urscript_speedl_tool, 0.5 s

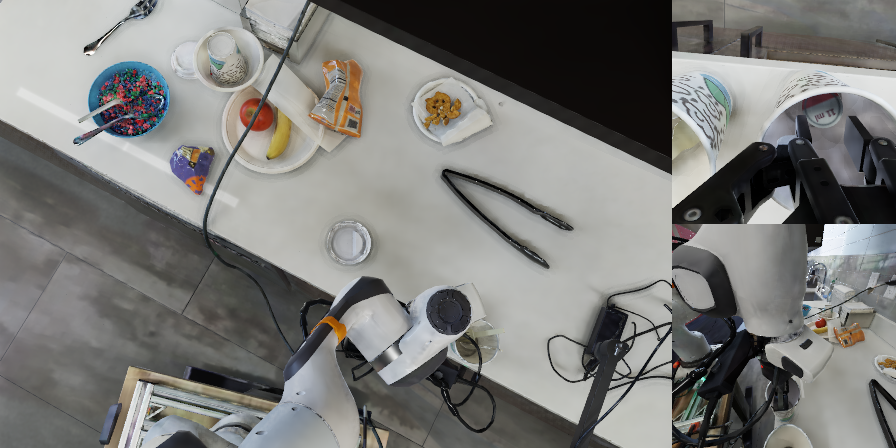R 173 1303 65, 1 100 0, -91 1 40, 31. Camera 1392, 1 98 20, 100 -1 0

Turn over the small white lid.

speedl(in_tool([-0.020, 0.023, -0.148, -0.09, 0.01, -0.02]), a=5)
rq_move(165)
